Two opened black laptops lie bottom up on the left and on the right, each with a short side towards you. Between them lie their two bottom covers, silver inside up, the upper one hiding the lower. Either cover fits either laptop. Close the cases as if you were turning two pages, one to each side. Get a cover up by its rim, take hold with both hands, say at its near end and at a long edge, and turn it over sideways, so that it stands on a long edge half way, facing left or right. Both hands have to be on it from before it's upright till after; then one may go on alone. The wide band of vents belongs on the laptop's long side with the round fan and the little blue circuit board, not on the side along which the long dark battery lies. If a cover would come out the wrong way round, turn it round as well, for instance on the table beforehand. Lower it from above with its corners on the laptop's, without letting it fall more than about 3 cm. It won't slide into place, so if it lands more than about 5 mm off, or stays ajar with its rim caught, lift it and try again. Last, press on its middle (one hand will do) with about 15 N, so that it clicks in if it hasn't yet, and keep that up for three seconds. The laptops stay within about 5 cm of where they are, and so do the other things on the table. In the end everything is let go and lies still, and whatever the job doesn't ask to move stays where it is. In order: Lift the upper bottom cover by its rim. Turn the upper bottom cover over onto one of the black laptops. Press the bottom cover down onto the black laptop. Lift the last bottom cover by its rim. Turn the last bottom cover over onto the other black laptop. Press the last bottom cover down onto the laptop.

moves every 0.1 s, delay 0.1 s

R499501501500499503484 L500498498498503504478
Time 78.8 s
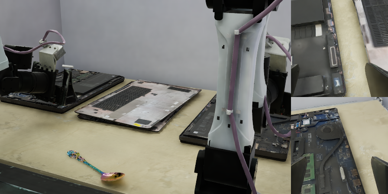C520 R577575459558499582582504442088 L440595521555526580582504443089

R498502501499499507484 L500496496496506508478
R497502502499498510489 L501493495495508511484
R496498504500498511500 L502486497496510511500
R491497511502497515489 L506486495495513515484
R487499517502497519489 L506491489492515520484
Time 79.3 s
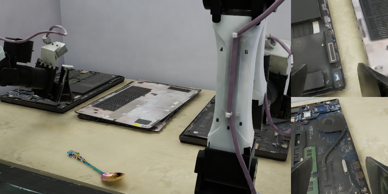C520 R576577459557506582582508443072 L440593519557534575578508437065

R480501524502496521484 L513489483492517522477
R475500528502496521491 L517486480492519522487
R471500531502495521486 L523488475492520522480
R470501532501496521491 L524490474493520522488
R473502530501497522492 L521495475493520522489
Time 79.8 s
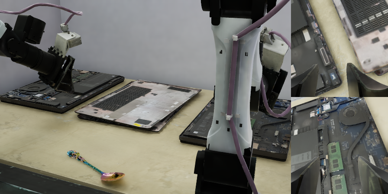C520 R568578468549518585581526448050 L446586515560552561561520423033

R474504529500498522500 L518496477494519522500
R476507526499498522500 L514500481495518522500
R476505525499498522500 L513506482494518522500
R476503525500497522500 L511512481493518523500
R476501525500497522500 L511512482494517523500
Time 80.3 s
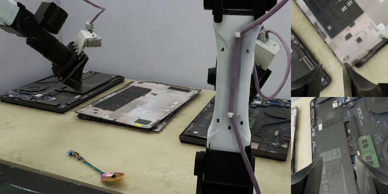C520 R559579478540529587575544451045 L454585509559569542535525410027

R475501525500496522500 L512509482495518523500
R474500525500495522500 L512507483495518522500
R473500525501495522500 L511506484495518522500
R473499525501495522500 L509506484495517522500
R472499526501495522500 L509506482494518523500
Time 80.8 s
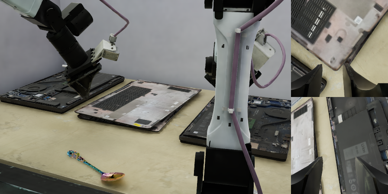C520 R551580487529537588565560453045 L460588504547585526509525403027

R472497526500495522500 L509506481494518523500
R473496527501495522500 L508506481494518523500
R473496526501495522500 L506506481494518523500
R473497525501495522500 L506506481494518523500
R472497525500495522500 L506505482494518523500
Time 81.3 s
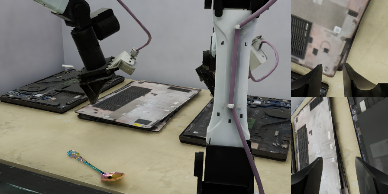C520 R543581496515543589551574456045 L467591499529595512482517403027

R472495526501495521500 L506506482494518523500
R474493525501495520500 L504507483494517522500
R478494519502496516500 L500505485495514518500
R483496514501497513500 L498505487496511515500
R486497511501497510500 L497504489497508512500
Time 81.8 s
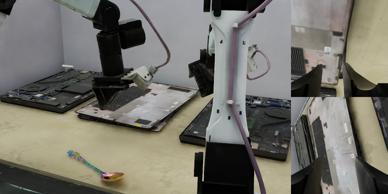C520 R536582503502545589536583457045 L474595495511599503461507408027

R489496512501497508500 L500503492498507509500
R490495512502498506500 L501504492498506508500
R491494511502498505500 L501503493498505508500
R491495510502498505500 L502503493498505507500
R491494511502498505500 L502503493498505507500
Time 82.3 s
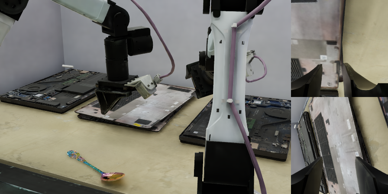C520 R533584506498546589531585457045 L476598493504600500456502410027

R492494510502498504500 L500502493498505507500
R493492508502498503500 L498499493499504506500
R494492507502498502500 L497497494499503505500
R495492506502499502500 L496496495499502504500
R495492506502499502500 L496496495499502504500
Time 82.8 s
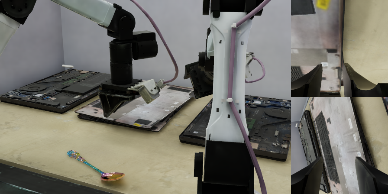C520 R532584507496546589529585457045 L477600493501600500453500412027

R495493505502499502500 L496496495499502504500
R496494505 L496497496499502503500
R497496503 L497499496499501503500
R499498502 L497500498
hold
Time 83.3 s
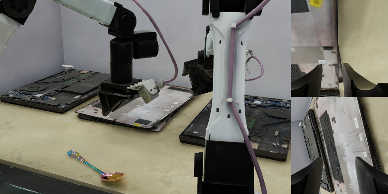C520 R531583508494545589528587458045 L476599492498600499452498413027

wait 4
L502502500
L503504499
L504507498
L505508497501500498500
L506509498
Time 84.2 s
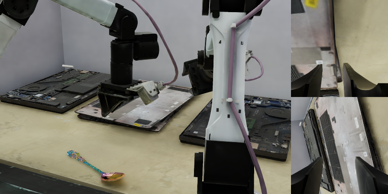C520 R531583508494545589528587458045 L476599491497600498451497413027

L505509500
L501511500
L499514500
L497515499
L497516499
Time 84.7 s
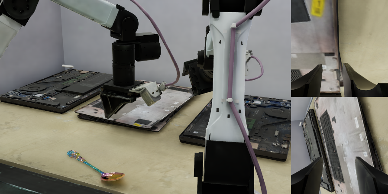C520 R531583508494545589528587458045 L478600491499600500450499413027

L497516499
L497516499
L497516499
L497516499
L497516499
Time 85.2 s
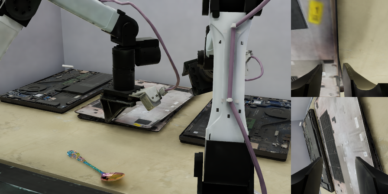C520 R531583508494545589528587458045 L478603491499600500450499413027

L496518498
L500500500500500500500
L500500500
hold
hold
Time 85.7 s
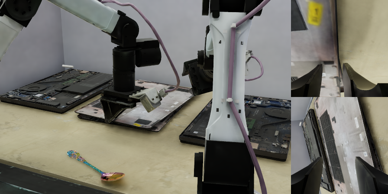C520 R531583508494545589528587458045 L478604491499600501450500413026

L501501501500499499474
L501501501500499499474
L501501501500500499484
L503501501
L503501501
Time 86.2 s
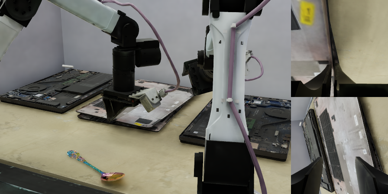C520 R531583508494545589528587458045 L478604491498600500450499413002

L502501501
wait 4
L497491500499499501499
L494481499498499502499
R499504504503501503500 L492470499497499503499
R498508508505501506500 L492460499497499503499
R498511510506502508500 L492455501498499503499
R497512508506502508500 L493456502
R497508506506501508500 L494459502
